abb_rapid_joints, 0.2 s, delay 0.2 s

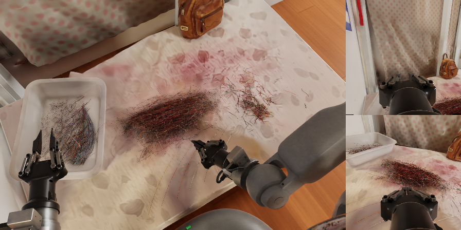R joints -146 -33 67 140 85 14 66, 392 -153 86, 79 16 -60, 27 -96 9, 1. L joints 38 -4 9 -137 -80 1 -32, 511 189 317, 93 -31 -18, -32 -95 0, 24. Camera 140 66 934, 38 -22 -90, -50 -87 0
T_ROB_R: MoveAbsJ [-146.2,-33.0,67.1,140.4,84.8,14.0,66.5], vmax, fine, tool0;
T_ROB_R: g_MoveTo 1.2;
T_ROB_L: MoveAbsJ [37.5,-3.9,8.6,-137.5,-80.0,0.6,-32.3], vmax, fine, tool0;
T_ROB_L: g_MoveTo 23.9;

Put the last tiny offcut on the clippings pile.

T_ROB_R: MoveAbsJ [-139.6,-9.0,60.0,139.2,79.4,7.3,57.3], vmax, fine, tool0;
T_ROB_R: g_MoveTo 0.0;
T_ROB_L: g_MoveTo 24.0;
